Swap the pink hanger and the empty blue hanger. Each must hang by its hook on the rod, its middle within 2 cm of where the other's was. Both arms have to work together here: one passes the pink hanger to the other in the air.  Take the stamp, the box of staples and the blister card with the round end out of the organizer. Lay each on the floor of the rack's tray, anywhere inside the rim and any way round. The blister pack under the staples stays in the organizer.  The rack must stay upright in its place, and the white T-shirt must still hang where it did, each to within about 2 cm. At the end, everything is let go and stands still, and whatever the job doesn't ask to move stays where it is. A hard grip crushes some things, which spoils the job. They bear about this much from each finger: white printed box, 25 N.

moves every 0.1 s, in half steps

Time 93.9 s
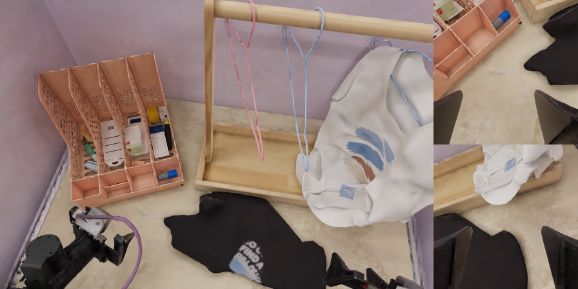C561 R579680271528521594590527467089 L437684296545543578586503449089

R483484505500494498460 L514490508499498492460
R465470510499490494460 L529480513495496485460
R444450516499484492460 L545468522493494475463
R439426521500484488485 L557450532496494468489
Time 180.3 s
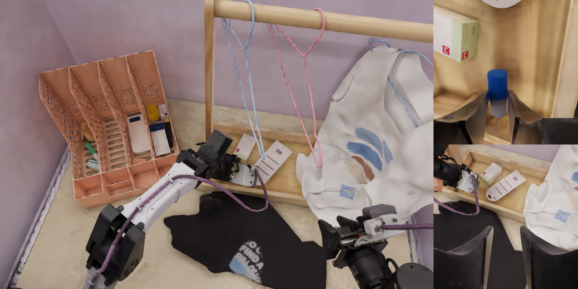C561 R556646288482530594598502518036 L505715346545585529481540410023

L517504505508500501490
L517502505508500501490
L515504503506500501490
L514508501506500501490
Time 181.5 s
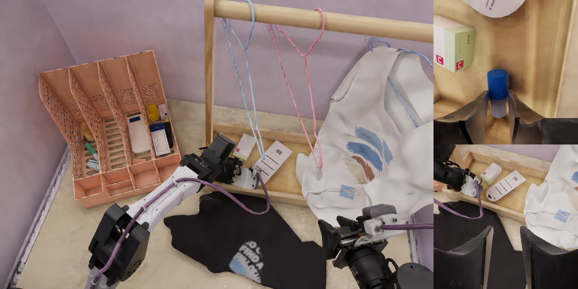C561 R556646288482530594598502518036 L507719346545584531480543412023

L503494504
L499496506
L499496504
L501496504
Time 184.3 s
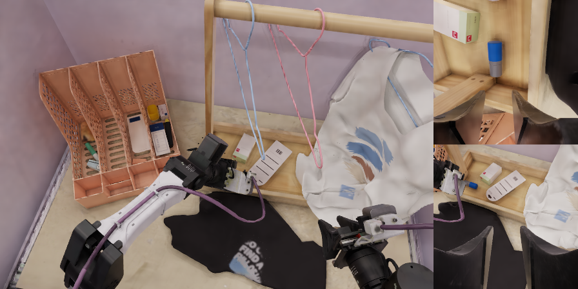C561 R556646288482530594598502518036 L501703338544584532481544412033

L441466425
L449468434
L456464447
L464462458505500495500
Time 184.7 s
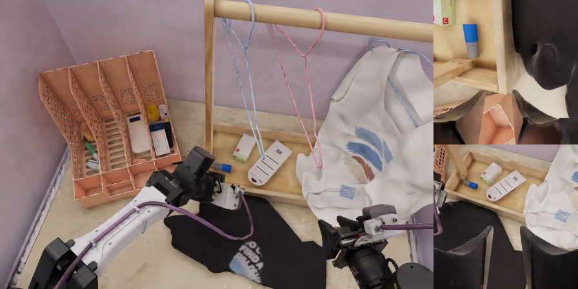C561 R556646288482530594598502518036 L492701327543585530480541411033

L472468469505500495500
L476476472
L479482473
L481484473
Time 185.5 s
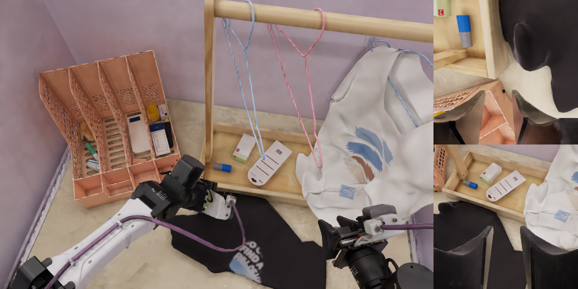C561 R556646288482530594598502518036 L487697321544584531480543412033

L484484481
L489486484
L492488487
L492492489
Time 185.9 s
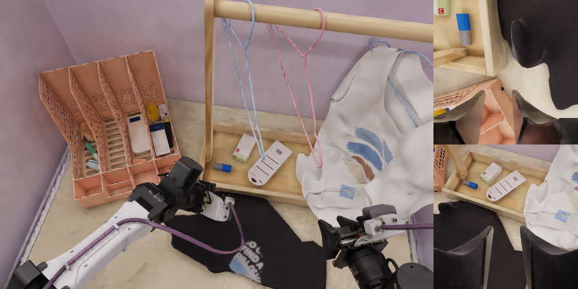C561 R556646288482530594598502518036 L486697320544584531480543412033

L492492489
L492492489
L494490491
L497492494
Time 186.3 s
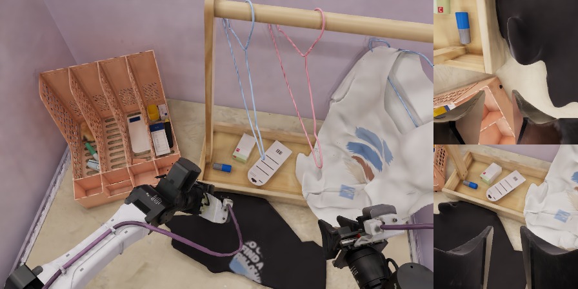C561 R556646288482530594598502518036 L485695319545584532481544412033

hold
hold
L500506500
hold
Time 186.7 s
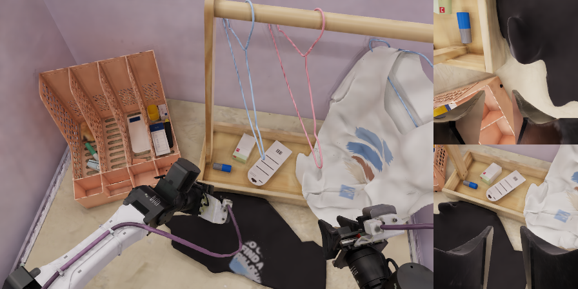C561 R556646288482530594598502518036 L485695318545583532481544412033

hold
hold
hold
hold
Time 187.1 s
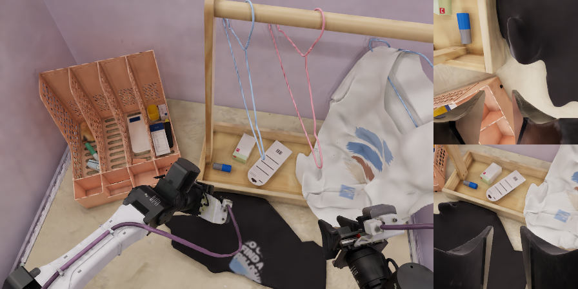C561 R556646288482530594598502518036 L485695318545583532481544412033

hold
hold
hold
hold
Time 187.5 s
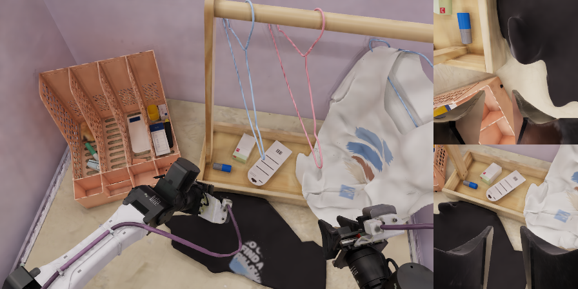C561 R556646288482530594598502518036 L485695318545583532481544412033

hold
hold
hold
hold
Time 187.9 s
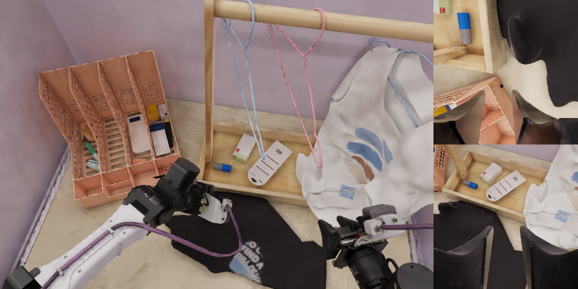C561 R556646288482530594598502518036 L485695318545583532481544412033

done
